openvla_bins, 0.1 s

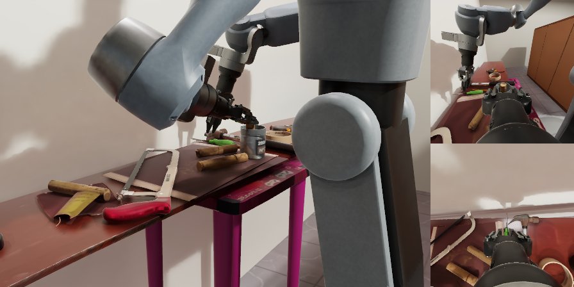R -13 -41 1244, -30 92 25, 60 -2 80, 25. L 86 -57 1051, 60 19 78, 75 21 -63, 41. Camera 296, 0 -97 -24

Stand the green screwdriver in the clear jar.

128 133 128 128 128 129 60 128 128 128 128 128 128 104
